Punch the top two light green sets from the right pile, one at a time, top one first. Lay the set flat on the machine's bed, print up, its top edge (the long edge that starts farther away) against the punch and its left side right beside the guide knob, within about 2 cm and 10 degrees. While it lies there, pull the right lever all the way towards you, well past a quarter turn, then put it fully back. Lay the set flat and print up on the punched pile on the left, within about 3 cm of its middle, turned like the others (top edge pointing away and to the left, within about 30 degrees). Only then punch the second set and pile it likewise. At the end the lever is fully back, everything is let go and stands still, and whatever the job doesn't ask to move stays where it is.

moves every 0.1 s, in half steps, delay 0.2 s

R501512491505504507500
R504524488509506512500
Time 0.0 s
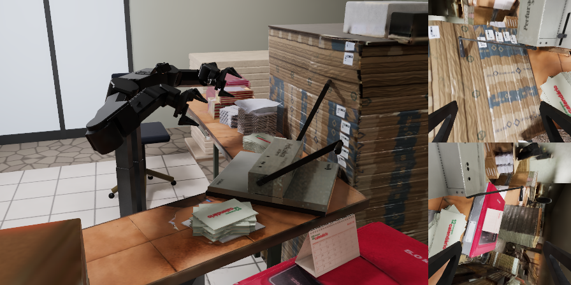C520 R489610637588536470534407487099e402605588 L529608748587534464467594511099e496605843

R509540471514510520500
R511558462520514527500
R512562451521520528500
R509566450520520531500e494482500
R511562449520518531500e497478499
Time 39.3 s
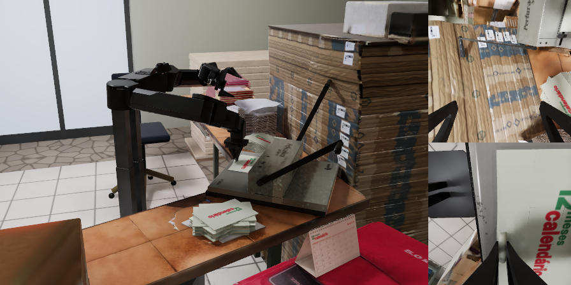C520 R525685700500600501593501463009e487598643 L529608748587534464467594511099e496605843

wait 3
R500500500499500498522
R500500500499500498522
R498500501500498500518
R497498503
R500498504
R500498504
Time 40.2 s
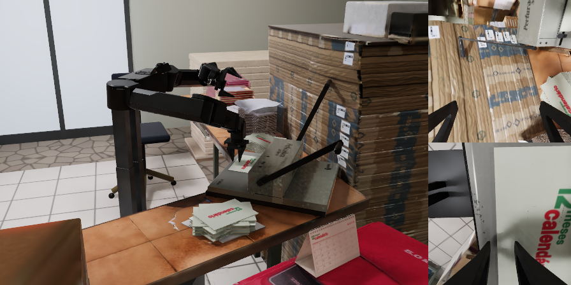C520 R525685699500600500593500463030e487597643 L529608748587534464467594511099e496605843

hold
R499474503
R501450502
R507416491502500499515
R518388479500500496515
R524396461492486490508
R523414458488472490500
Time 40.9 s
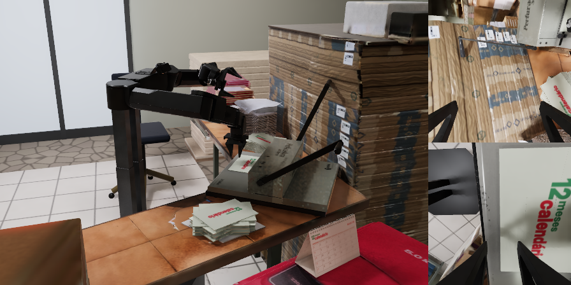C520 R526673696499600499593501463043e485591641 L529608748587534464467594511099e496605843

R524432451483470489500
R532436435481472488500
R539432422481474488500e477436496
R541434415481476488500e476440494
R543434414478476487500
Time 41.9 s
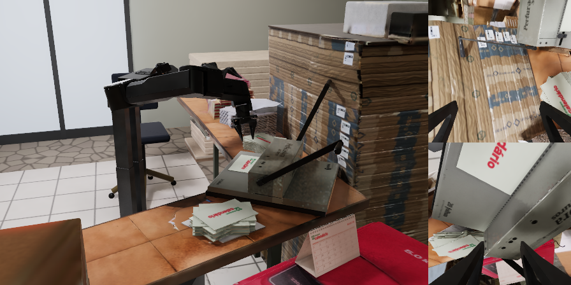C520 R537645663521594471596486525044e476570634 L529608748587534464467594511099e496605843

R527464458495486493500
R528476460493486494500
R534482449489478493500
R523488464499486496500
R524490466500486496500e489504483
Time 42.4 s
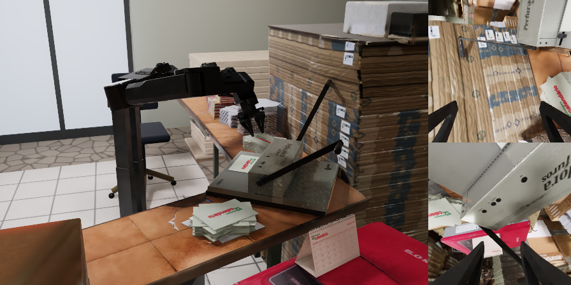C520 R546635648535586464586485549044e473570629 L529608748587534464467594511099e496605843

R538482452488476492500e485464501
R518482468490480497500
R525480457483480494500
R534490447483474494500
R521494447486482497500
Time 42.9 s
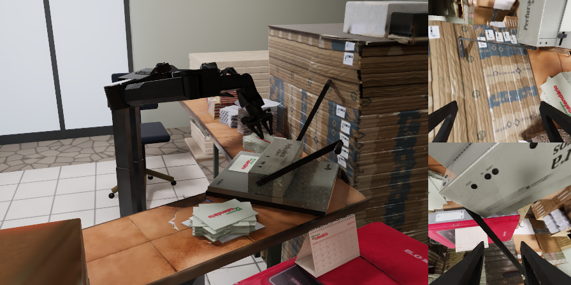C520 R555634638545583467576483563044e471571627 L529608748587534464467594511099e496605843

R524492444485484495500
R539494445485478493500
R529496447486484497500
R533492434485488493500
R543488431486482490500
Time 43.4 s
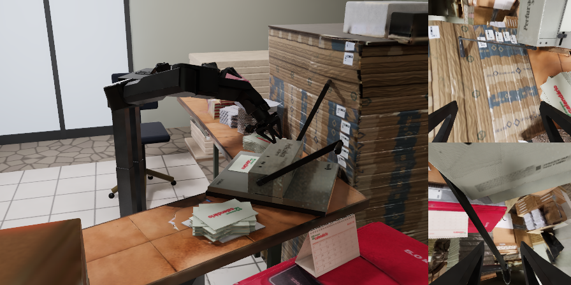C520 R563636627555577468561490579044e470568628 L529608748587534464467594511099e496605843

R533492434489486493500e495528476
R531496427487488494500e496540472
R539514437493484494500
R535510445489486493500
R538506441489488493500
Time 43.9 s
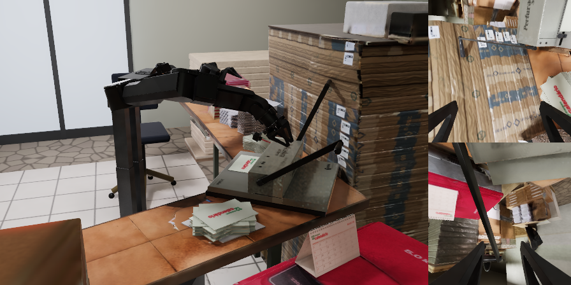C520 R573634615566569472542497591044e470573625 L529608748587534464467594511099e496605843

R546512447489484493500e519552499
R530516455490496495500e516552496
R528526479
R537514497
R541504489
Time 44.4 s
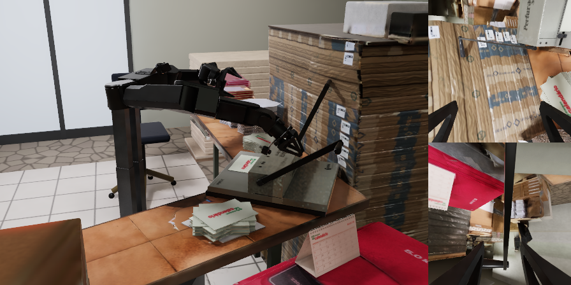C520 R580639603571565474532503595044e474583625 L529608748587534464467594511099e496605843

R533506496
R528510500
R525508504
R522506509
R521506511
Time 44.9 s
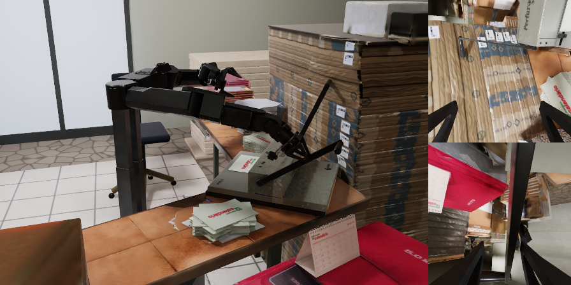C520 R586642599571565472534503594044e479589630 L529608748587534464467594511099e496605843

R521506511
R521508511
R519506512
R515502512
R511498513
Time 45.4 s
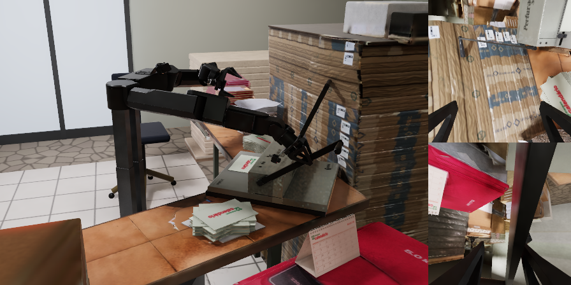C520 R588645598571565472534503594044e483593635 L529608748587534464467594511099e496605843

R510496516
R509498520
R509500520
R510500522
R509500520
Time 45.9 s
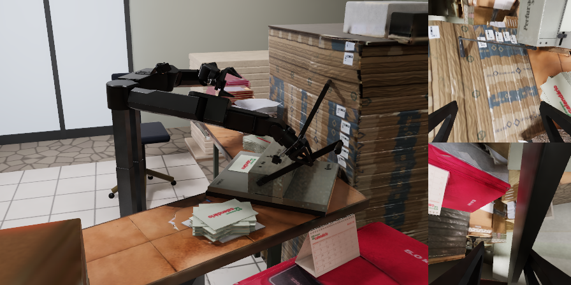C520 R589644597571564472534503594044e484594637 L529608748587534464467594511099e496605843

R506500511
hold
R498500494
hold
hold
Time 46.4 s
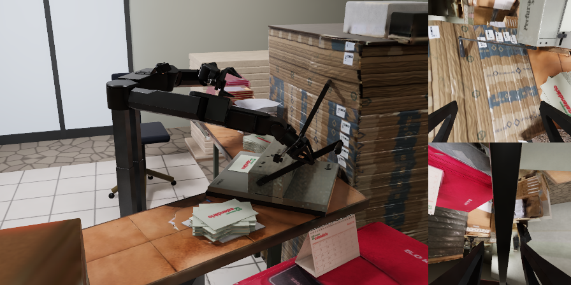C520 R590644600572564473533503594044e484595638 L529608748587534464467594511099e496605843

hold
R499500498500500500460
R499500498500500500460
R499500498501500502471
R499500498501500502492
R499500498500502500494
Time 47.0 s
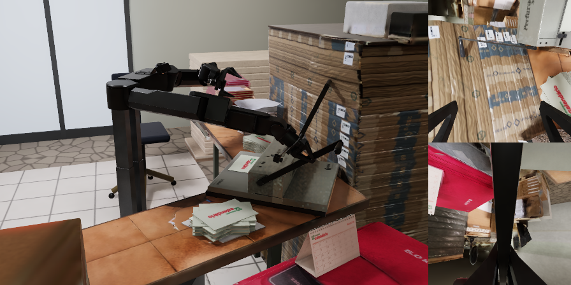C520 R590644600572564473532503595007e484595638 L529608748587534464467594511099e496605843

R500500500500502500494
R498500501500500500494
R491486503499500496494
R482470509497500492493
R465454515496494489493
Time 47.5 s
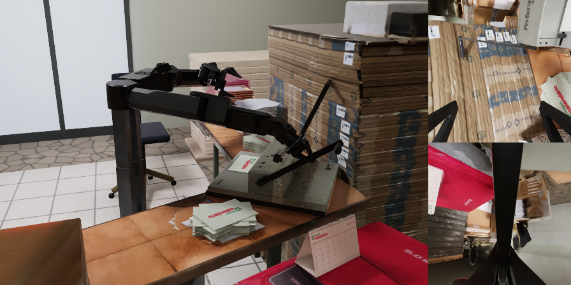C520 R590644600572563470535504593008e483592636 L529608748587534464467594511099e496605843

R454440521495496487493
R460452519499494492493
R456454520498494490493e444468440 L501510491502500506500e508486493
R448450521494498485493e439472439 L501520485504500511500e520486484
R442450528499496485493 L501520480506500511500
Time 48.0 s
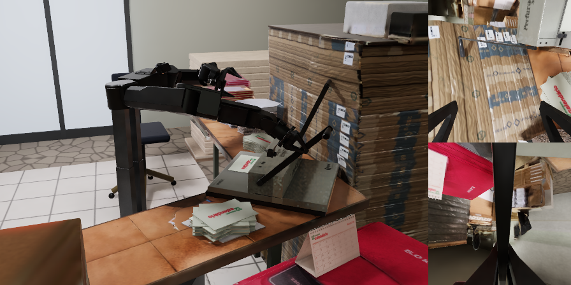C520 R582634603579552467536506593008e472583622 L529610747586536464466593511099e497605841

R438454527497496486493 L503530469506500517500
R434456529496496484493 L502540459509502524500
R434460529497496486493 L506538459508502523500e543484454
R430466530497496486493 L508538459508500523500e539476456
R426470531496496484493 L508542463511498524500
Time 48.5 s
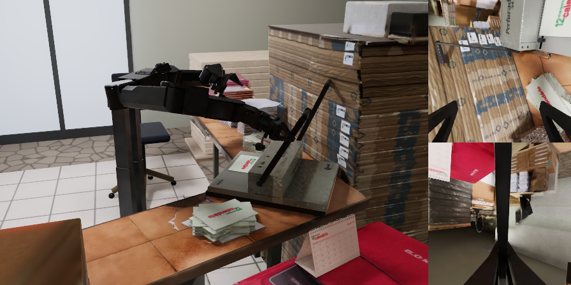C520 R569624608585538464537506593008e460579611 L529618740579551467452586517099e505604834

R429474533497496486493 L506542457508502523500
R427480533497496486493 L504544460509500524500e534480453
R423486533494496485493 L506548464512498526500e531470452
R424490532496496484493 L508538463512500521500
R426498531497496486493 L506540459509500524500
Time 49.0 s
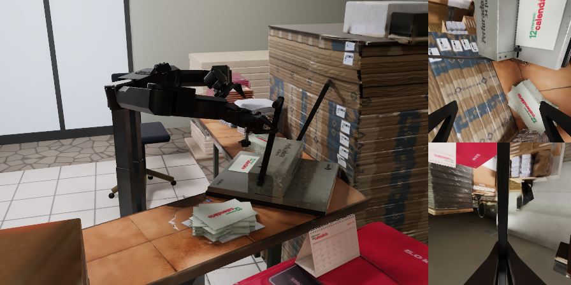C520 R554618614590522461538506592008e450580604 L529629732567570473435572524099e513601823

R424500532496498484493 L506544459511500524500e527476447
R424504532496498484493 L507544461510498522500e526468448
R424512532496496484493 L510540464512498521500
R424518532496496484493 L506546457511498524500
R428522531497496486493e476540481 L508548457510498522500e522480439
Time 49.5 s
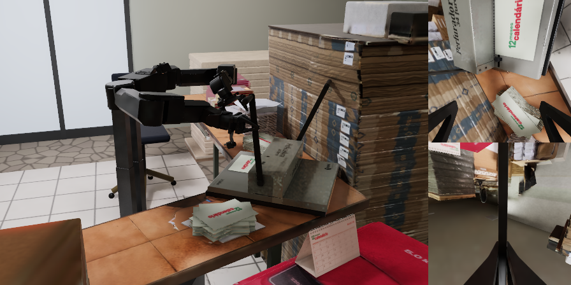C520 R538619620591506460540506591008e444588598 L530640723550584479421554529099e520596810

R428528531497496486493e477546485 L502548459511500524500e520468437
R428532531495496487493 L507540466514498520500
R430538530498496488493 L507534461509498520500
R432544529498496488493 L499542462511498524500e513478438
R434550529497498486493 L498542465511496524500e512470434
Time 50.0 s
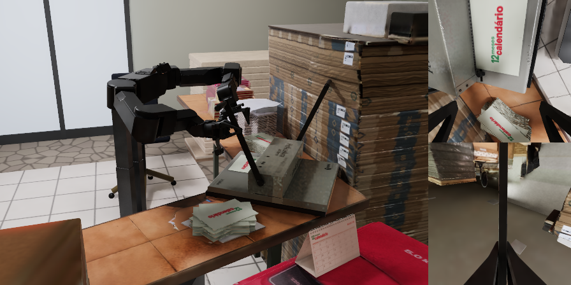C520 R523624626591489460541505591007e440602596 L529650713532594487412534534099e525593797

R438554527498498490493 L506532470513498517500
R441558526498496490493 L502530465509498520500
R445562524498496488493 L498542467511498524500e507488431
R446566522499498492493 L496546465510498522500e503484428
R456564518500498494493e477556506 L505542479512498510500
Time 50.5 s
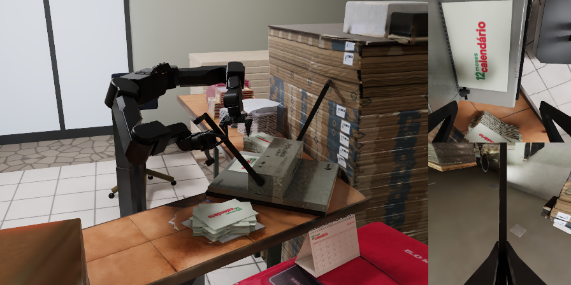C520 R510634631587471461542503591007e435620596 L526661704508600494407509535099e527590783

R467552514499498492493e481544507 L508528480505496507500
R476542511498498494493 L502532489505498507500
R480538509497500497493 L495532491505500507500e499496468
R485528506 L493532494e498492471
R489520504499500498493 L499524498
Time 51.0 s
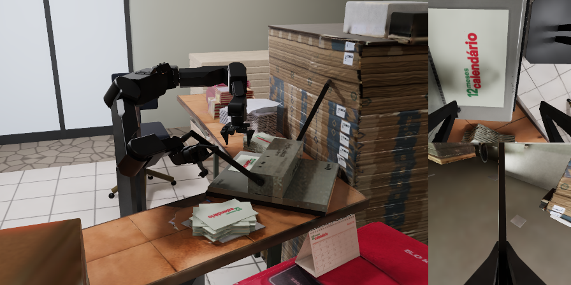C520 R503645634585464462542502591007e430632597 L526669700500600499406501534099e528590774

R491516503e484524504 L507512495
R491518503499500498493e482526504 L502514495
R491518503 L503518497
R492514503 L501518497
R491514503499498498493 L499522498e499502485
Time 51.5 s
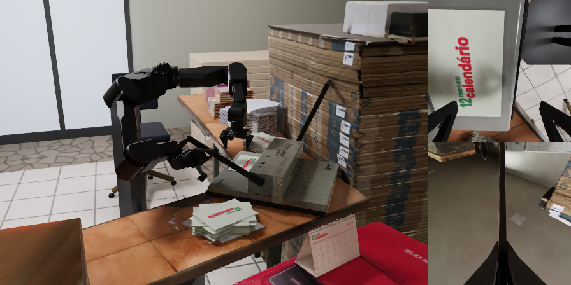C520 R501648635584462462542502591007e428637598 L526672700500600500406500535099e528591770

R491514505 L497518499e499498485
R492512503 L499508498
R492512503e488514502 L500502496
R493510505e488514502 L500502496
R492512503 L501502497
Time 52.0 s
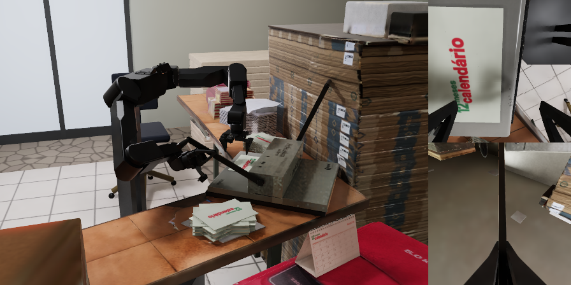C520 R501648635584460463542502591007e428638599 L525675700500600501406500535099e528591769

R494510502 L501502497
R494510502
R495510504
R494510502
R494510502
R492510503
R492510503
R494510502
R495510504
R502494499501500508493
R509478497502500512493
R521454494506498515493
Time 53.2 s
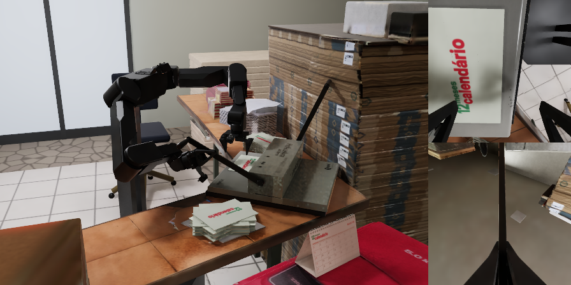C520 R501648635584461462542502591008e428637598 L525675700500600501406500535099e528591769

R533436490506496515493
R531440491503496509493
R538442486503498508493
R541446485505498513493
R549442482504498516493
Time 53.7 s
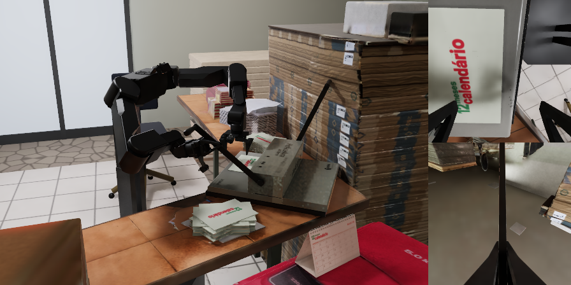C520 R507637632589475460541503591007e433624596 L525675700500600501406500535099e528591769

R552448479504498516493
R556452479503498514493
R559454474503500514493
R564460472503500514493e520404508
R568462471503500514493e522404513
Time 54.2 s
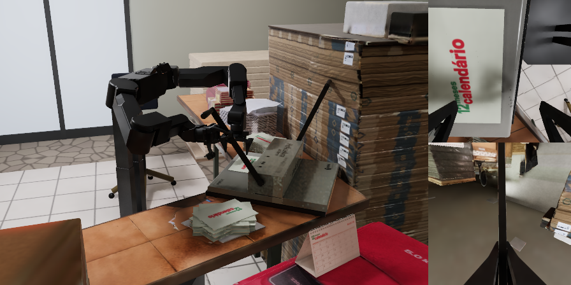C520 R520626628592493461539504592008e438604595 L525675700500600501406500535099e528591769

R572464469501502515493
R572472469503502514493
R574478469503500514493
R572484469504500516493
R572488469504502516493
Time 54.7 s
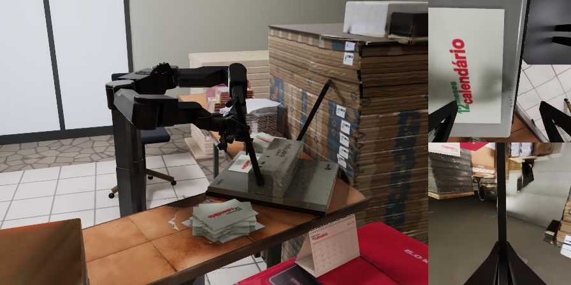C520 R536619621592509462537504593008e441585598 L525675700500600501406500535099e528591769

R574492469503502514493
R574496469503502514493
R572504469504500516493
R572510469504500516493
R570514470504502516493
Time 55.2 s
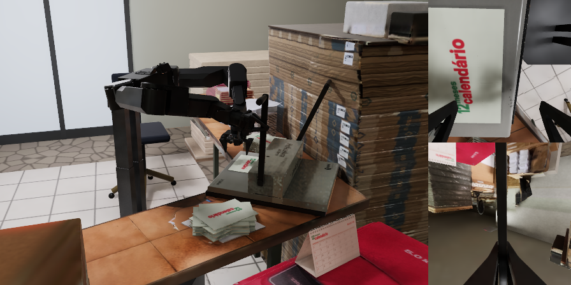C520 R553618615590526464536503593008e448577604 L525675700500600501406500535099e528591769

R570520470504502516493
R568526471504500518493
R566530471504500518493
R562538473504502516493
R561542473504502516493
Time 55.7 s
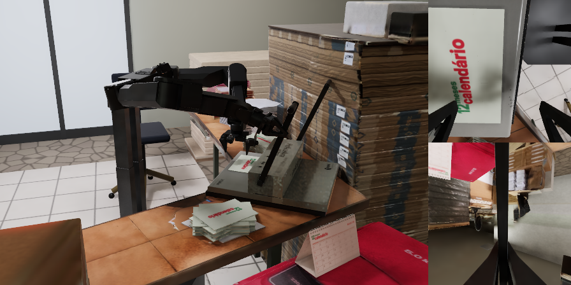C520 R569623608584542468534504594008e459576612 L525675700500600501406500535099e528591769

R553540476505502513493
R551544477505502513493
R550550475506502515493
R534536483502502510493e538542533
R525532487503502508493e531540527
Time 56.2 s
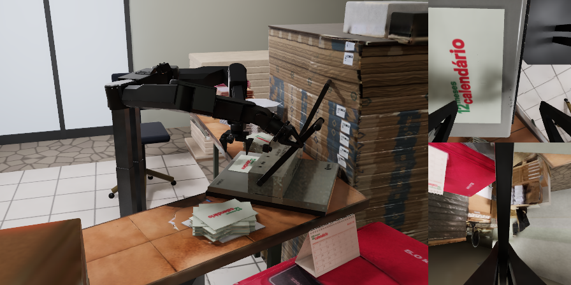C520 R582633603578556471533503594008e471581622 L525675700500600501406500535099e528591769

R524532491507500508493
R518526491502504506494
R512520491501504504493 L499516498500502500460
R508514493 L499528496500502500460
R509518495501500504493 L497530497501500502460
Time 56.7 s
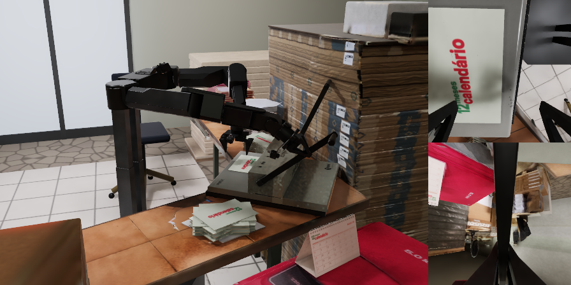C520 R587639601574560472533503594007e478589629 L526676699501600500407501536085e528592768

R505512496 L494524500501500502466
R503510497 L496518501501502502482
R504508499 L497516499500502500495
R504510499 L496520501
R502508499501502502494 L492522501
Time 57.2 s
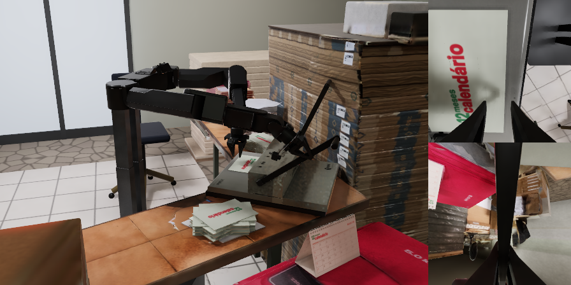C520 R588641600574562472533503594007e481591632 L526680699502600500407502537029e528594767

R502508499 L494520500501502502500
R502508499 L496520500
R502508499 L498514501
R499506498 L497508503
R500506500 L496504501
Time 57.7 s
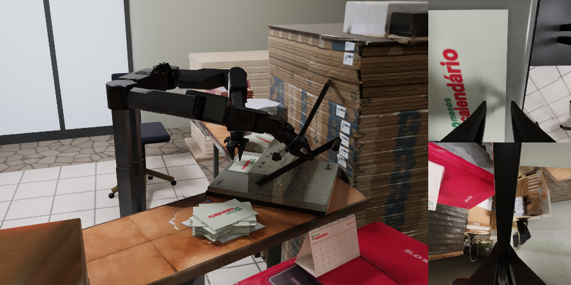C520 R589642600573562472533504594007e482592633 L526684698501600500407501537029e528596766

R500506500 L496504501
R500504500 L496504501
R500504500 L496504501
R500504500 L496504501
L498502501
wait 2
L498504501
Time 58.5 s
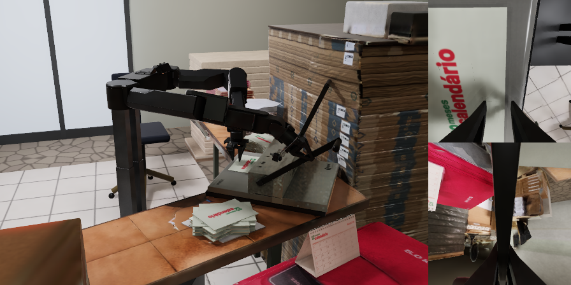C520 R589642600573562472533503594008e482592634 L525684698501600500407501537029e528597766

L500506500
L500506500
hold
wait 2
R500502500501498502528 L502500499500500500471
R500502500501498502528 L500500500500500500471
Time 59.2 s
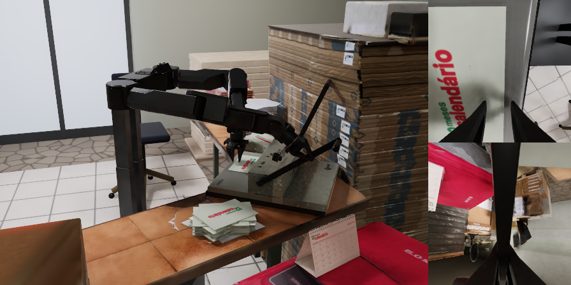C520 R589642600573562472533503594007e482592634 L525685698501600500407501537029e528597765

R500498500498500501521 L500500500500500500485
R504492505 L500500500500500500492
R505492507 L500500500500500500492
R504492505 L500500500500500500492
R501494502
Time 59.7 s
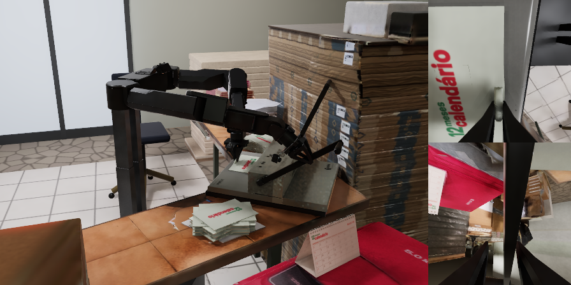C520 R589644600572564472534502594034e481592633 L525685698501600500407501537009e528597765

R481480505 L504476499
R464466511 L506454498
R446456516502494499500 L509430495
R436462505 L518412491
R433478510 L517410489
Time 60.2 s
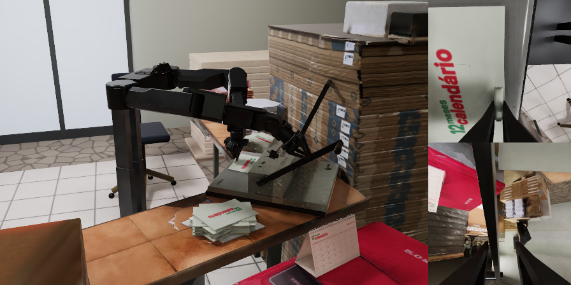C520 R584638603572563471535503594034e477587628 L526680699500600502407499537009e528594766

R448494515507502502500 L513414495
R464498511511510502500 L516414496
R470498505511514502500 L518412498
R482490498508510499500 L516440498
R474488493510514498500 L522444513e487450517
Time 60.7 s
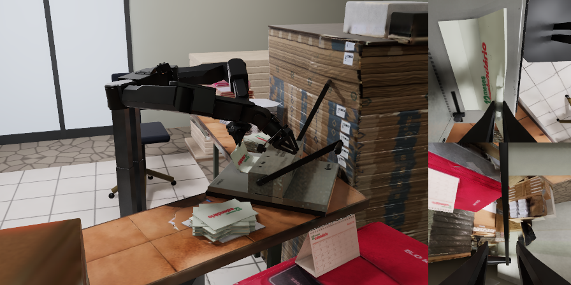C520 R573637605569566469541500591034e468580618 L528661696500600501408499539009e526582767

R462492484515526499500 L525436527498494501492e484440527
R465494492512520498500 L536432529500492494492
R468496493512518498500 L535448543498488494492
R463502492517522500500 L532466558497484499492
R464502488515522499500 L531472567497482499492
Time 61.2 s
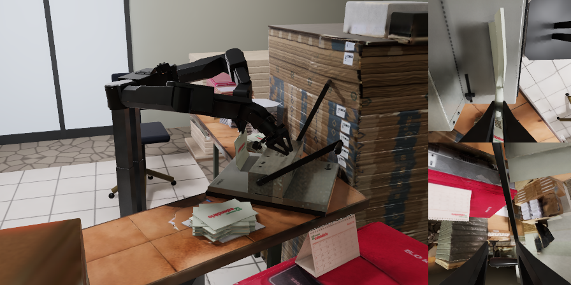C520 R567637604562569463556493582034e466580617 L533649700502600500407502536009e524572772

R465506487513522500500 L529472566499484496492e484470561
R462512490515520501500 L524474566499488496492e483472559
R462518490515520501500 L527478573499486498492
R470518488511514500500 L517486551498490501492
R472516489511514500500 L518486549497490499492
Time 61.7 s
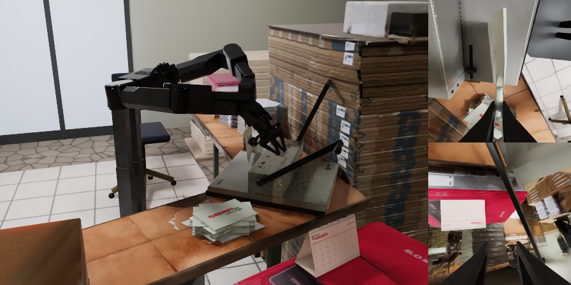C520 R559638603555573459571485568034e464581614 L541645717504600501403504523009e521569785

R464516488513520501500 L521482556499490496492
R461516487515522501500 L529478573499486496492
R472514487511514500500 L524482553499488496492
R472514489511514500500 L522486547499490496492
R464516488513520501500 L529486555499490496492
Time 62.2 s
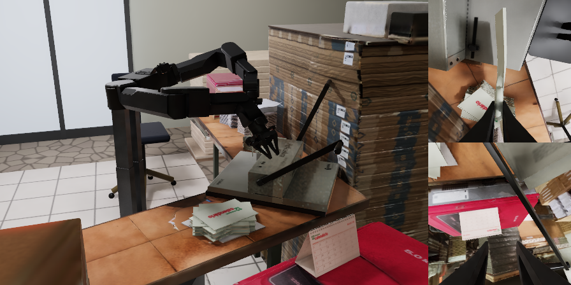C520 R554641602548577457580481556034e462584611 L546644729505600500401505514009e519569797

R461518487515522501500 L540484573498484494492
R471514485511516500500 L531486555499486496492
R472512489511514500500 L531486548499488496492
R465512487513520500500 L539488554498488494492
R462516484515524499500 L549488569498482494492
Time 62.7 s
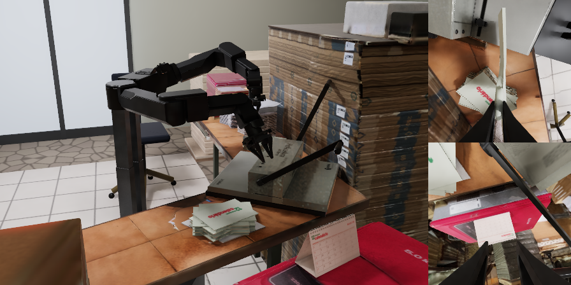C520 R547643601540581457588478542034e460589609 L551643740507600502401507508009e516569806

R469516486511516500500e481512483 L537488555497484497492
R472512487513514500500e482506485 L537488548498486494492e488512532
R464500471507522502500 L543490552498486494492
R462504473515528499500 L551494564494482496492
R472520481513518500500 L538500550497486497492
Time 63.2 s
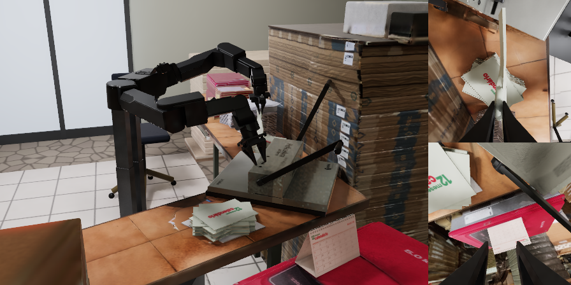C520 R541644602534584458593476527034e458595606 L560642752510599502401511498009e514571811

R471522479513518501500 L536502546497486499492
R462510473511524500500e474504482 L542504551499488498492
R458508460511530500500 L556506565499482496492
R466506459509522501500 L538504550499484496492
R467518467509522501500e472486483 L536504553499484496492
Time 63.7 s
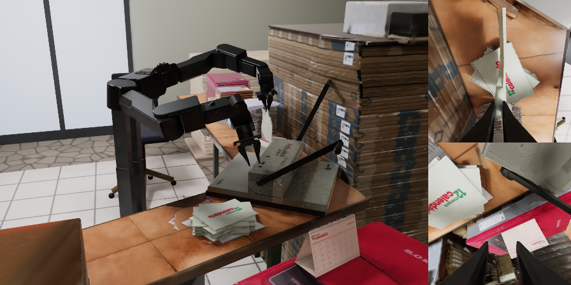C520 R535648602527588462596474509034e455599604 L570643763512599503401513489009e513573814

R460518478511524502500e470468481 L542506555499486498492
R450510457502526506500 L553506570499482498492
R465498468504518500500 L538504552499486496492e500520513
R469502473503516501500 L537502548499486496492e502520510
R467508485509522501500e474476486 L539502549495486498492
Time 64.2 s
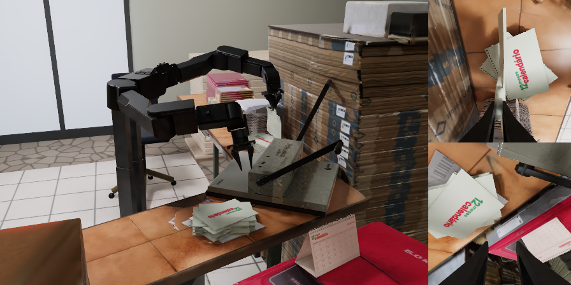C520 R528652599519592467597477490034e450597601 L580644775515599505403516479009e514576815

R458510477507524502500e467472485 L555502567498480494492
R447508473510528503496 L553500562498482494492
R444516480514532503500 L546500549499484496492
R444524482514534503500 L530496523499490496492
R445528488516534503500 L513494506
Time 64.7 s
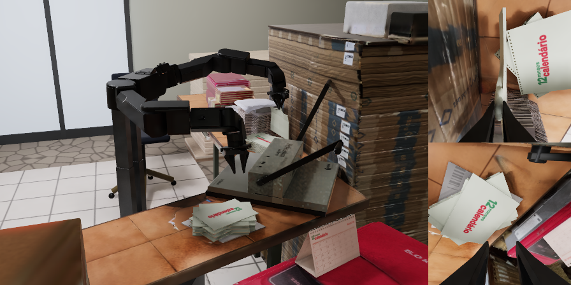C520 R520656599511596474591480465030e445594598 L590647788516599506406517469009e515579814

R442534492517532505500e457490482 L501494497
R440538494517532506500e458488484 L500494496
R440528488515532505500 L501494497
R450520493517532500500 L501494497
R451530495518532502500 L501496497
